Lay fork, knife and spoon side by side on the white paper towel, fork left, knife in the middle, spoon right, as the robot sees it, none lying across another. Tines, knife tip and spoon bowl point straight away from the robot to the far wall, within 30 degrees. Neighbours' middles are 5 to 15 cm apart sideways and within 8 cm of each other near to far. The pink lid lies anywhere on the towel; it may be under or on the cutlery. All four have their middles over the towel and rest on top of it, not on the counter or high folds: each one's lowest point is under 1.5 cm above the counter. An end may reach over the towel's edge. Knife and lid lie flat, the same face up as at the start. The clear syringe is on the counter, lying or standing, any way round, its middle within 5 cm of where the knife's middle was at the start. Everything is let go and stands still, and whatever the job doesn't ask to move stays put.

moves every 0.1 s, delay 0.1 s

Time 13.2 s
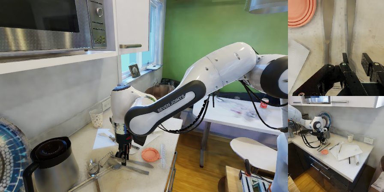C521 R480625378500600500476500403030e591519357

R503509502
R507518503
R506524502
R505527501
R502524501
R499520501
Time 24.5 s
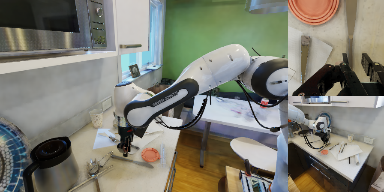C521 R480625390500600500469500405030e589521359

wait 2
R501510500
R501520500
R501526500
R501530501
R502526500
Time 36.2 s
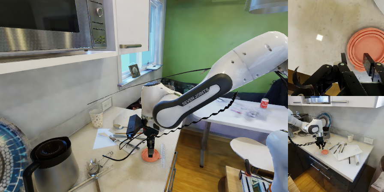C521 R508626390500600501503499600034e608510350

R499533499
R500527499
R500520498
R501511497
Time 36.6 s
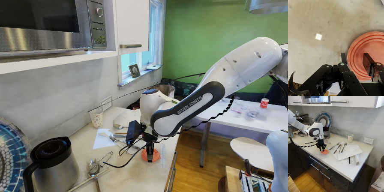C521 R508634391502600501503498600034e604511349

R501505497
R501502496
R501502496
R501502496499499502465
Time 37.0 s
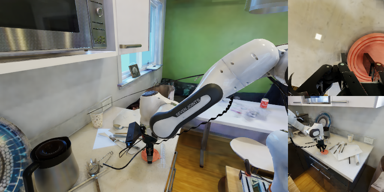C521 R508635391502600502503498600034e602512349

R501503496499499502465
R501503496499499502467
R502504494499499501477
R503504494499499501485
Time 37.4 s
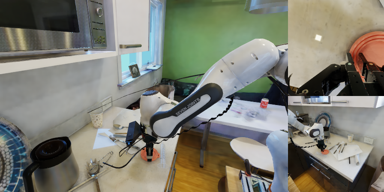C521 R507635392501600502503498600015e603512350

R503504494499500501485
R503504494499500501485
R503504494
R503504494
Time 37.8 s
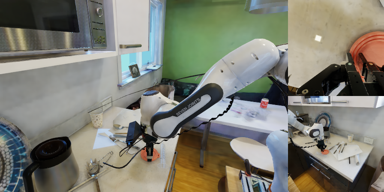C521 R507635392500600502503498600015e603512350

R503504494
R503504494
R499500494
R495497495
R490486495
R485476496
R485457507499490499490
R488442519500480498490
R494448543502466497490
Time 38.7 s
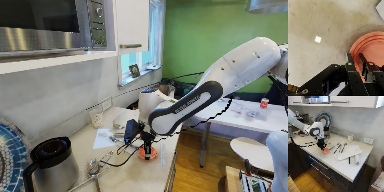C521 R504630392499600501498499600015e603512350

R499459565504456496490
R505483571505456494490
R505503569505459493490
R503519550504469493490
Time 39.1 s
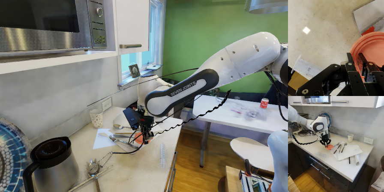C521 R503620407498600503459496591015e603512352

R499527535504477493490
R495527520503487495490
R493523511502493497490
R493516507501497499490
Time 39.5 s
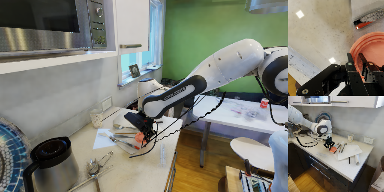C521 R504628416502600506439497579015e597515354

R494511505
R494506505
R495504504
R496501503
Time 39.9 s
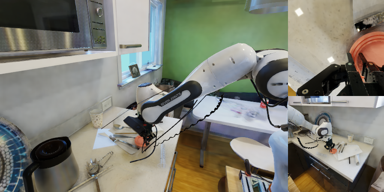C521 R504633417503600506438497578015e593517355

R496499503
R496499503
R496499503
R496499503
R496499503
R496499503
R497499503
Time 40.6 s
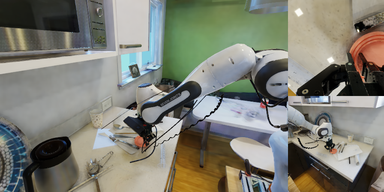C521 R504633417502600506438497578015e593517355

R497499502
hold
hold
hold
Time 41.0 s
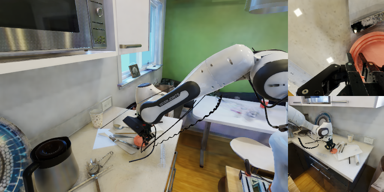C521 R503633418502600507438496578015e592518355

R502499499
R502499499
R502499499
R502499499
R502499499
R502499499
R502499499
R502499499
R502499499
R502499499
R502499499
R502499499
hold
R501499499500500500518
R501498499500500500518
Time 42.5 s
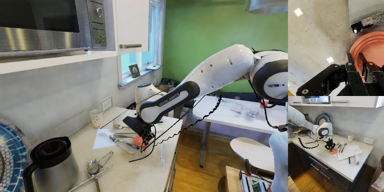C521 R503633418503600506438497578015e592518355

R501498499500500500518
R500497500500500500511
R502480498500499500500
R503463497500497500500
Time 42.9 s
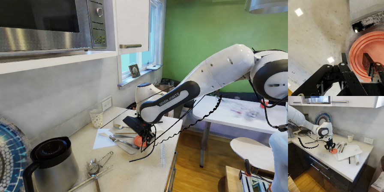C521 R503632418503600506438497578033e594517355

R520456483499478500516
R537455469497459500516
R553470456496444500521
R563486446495438501512
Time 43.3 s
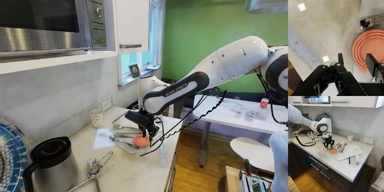C521 R507621414502600504422500562047e601513354

R557502451496449501505
R547513458498461502500
R528513474500477503500
R514511486502487503500
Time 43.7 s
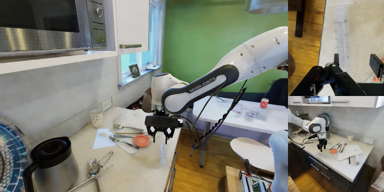C521 R524620401502600498401502516056e619507352

R504507494503493503500
R499505499503496502500
R497504500503497502500
R496503501503498502500
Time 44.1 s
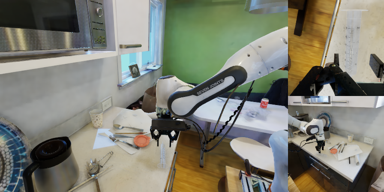C521 R525621399501600498401502512056e623507352

R497503500502499501500
R499502500
hold
hold
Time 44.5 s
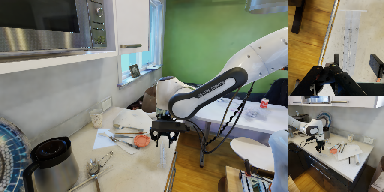C521 R525622399500600500400500509056e623507352

hold
hold
hold
hold
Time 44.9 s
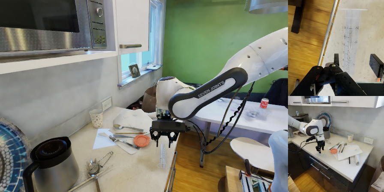C521 R525622399500600500400500510056e623507352

hold
hold
hold
hold
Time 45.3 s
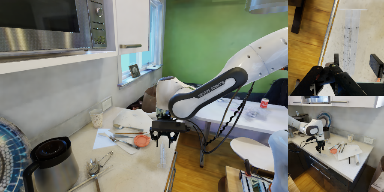C521 R525622399500600500401500510056e623507352

hold
R500511500
R500523500500501500500
R500531500
R499535500500502500500
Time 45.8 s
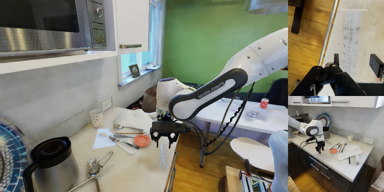C521 R525625399500600500401500511056e622507352

R498532500
R496527500
R495520500
R495516500
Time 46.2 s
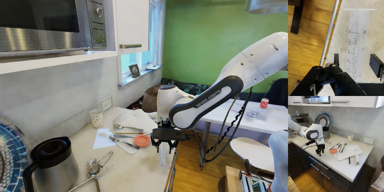C521 R526632399501600501401500512056e618507352

R496511500
R496508500
R496506500499501501460
R496506500499501501460
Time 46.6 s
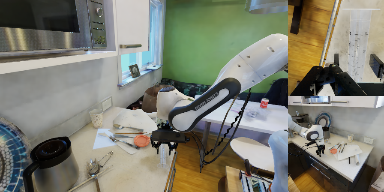C521 R526633399501600501401500512055e617508352

R496506500499501501460
R497506500499501501460
R497505500499500500464
R498505500499500500470
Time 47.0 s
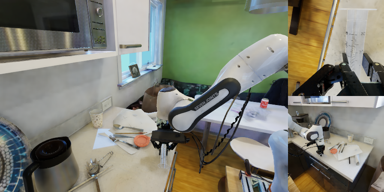C521 R525634399499600501401499513030e617508352

R499505500499499499470
R499505500499499499470
R499505500
R499505501
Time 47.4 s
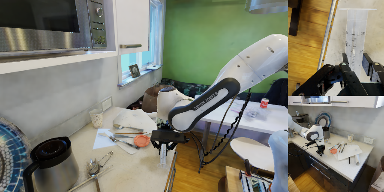C521 R525634399499600500401499514030e617508352

R499487500
R498470500
R480454493500506499490
R462441487500513499490
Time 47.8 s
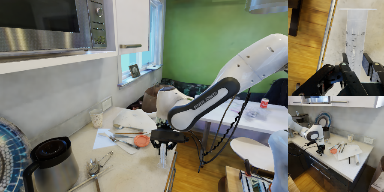C521 R524632399499600500401499514030e617508352

R441448478500523499490
R426462472500530499490
R423487471500532498490
R423507475500532496490
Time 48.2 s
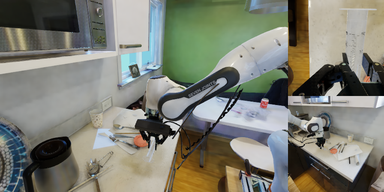C521 R508618392496600500406496535030e613509351

R439524484500526495490
R454531492500520495490
R472530499500513496490
R484524502500507498490
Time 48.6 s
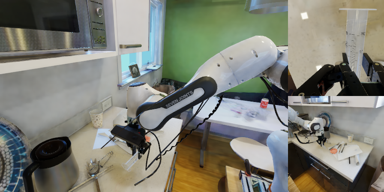C521 R491628385499600500418500557030e596515348

R490515503500504499490
R493508502
R495503502
R495501501
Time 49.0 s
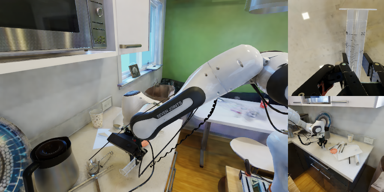C521 R489634385501600500419500559030e591518348

R496501501
R496501501
R497501501
R497501501
R497501501
R498501501
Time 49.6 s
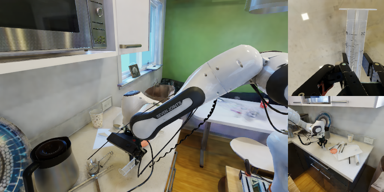C521 R488634385500600500420500560030e590518348

hold
hold
hold
hold
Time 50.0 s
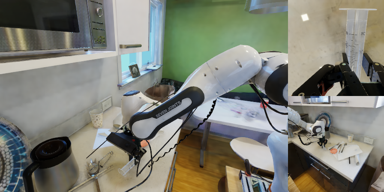C521 R488634386500600500420500560030e590518349

hold
R501500501500500500526
R501500501500500500526
R501499500500500500526
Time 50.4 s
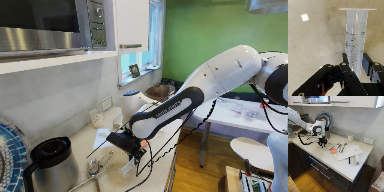C521 R488634386500600500420500560033e590518349

R500497500500500500519
R501478499500500501512
R501460499
R515437494500500501523
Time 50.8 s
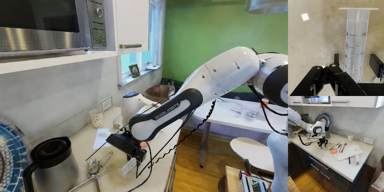C521 R487634386500600500420499561057e591518349

R533419488500500500522
R546421484500499499529
R554430480500499499520
R548454482500499499511
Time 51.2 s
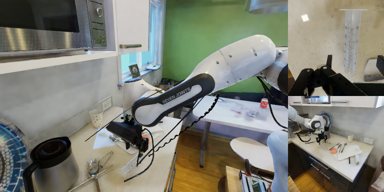C521 R490618384499600500421499561081e598514349

R538475487
R527490492
R520496495
R516497496
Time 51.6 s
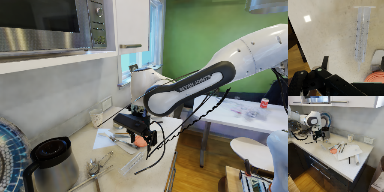C521 R497610381498600499421499561088e609510349

R514495497
R512493497
R510492498
R507494499
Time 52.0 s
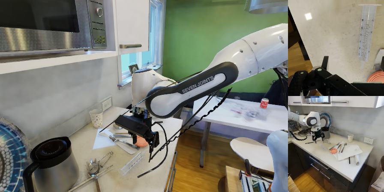C521 R500609380500600501420499560088e610509348

R504497501
hold
R499502501
R498503500
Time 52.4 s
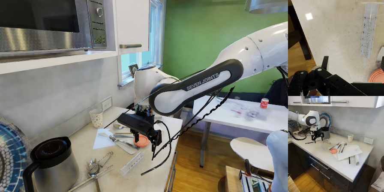C521 R501608381499600500420500560088e612508349

R497502500
R497501501
R497501501
R497501502
R497501502
R497501502
R497501502
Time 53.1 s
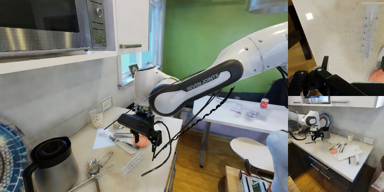C521 R502609380500600500420500560088e612508349

R497500502
R497499501
R497499501
R498499501
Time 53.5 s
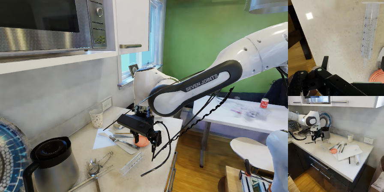C521 R501609380500600500420500560088e612509348

hold
hold
hold
hold
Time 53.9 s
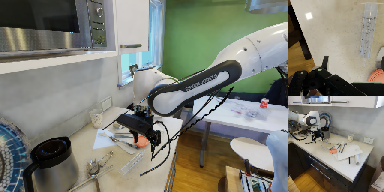C521 R501609381500600500420500560088e611509348

hold
hold
hold
hold
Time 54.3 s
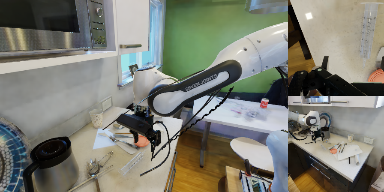C521 R501609381500600500420500560088e611509348

hold
hold
hold
hold
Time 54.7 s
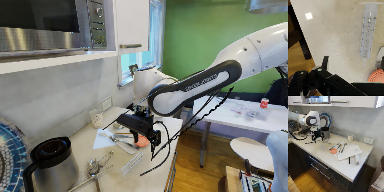C521 R501609381500600500420500560088e611509348

hold
hold
hold
hold
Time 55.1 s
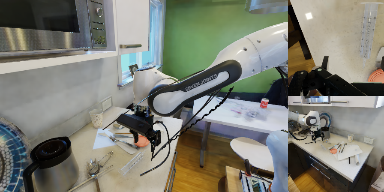C521 R501609381500600500420500560088e611509348

done
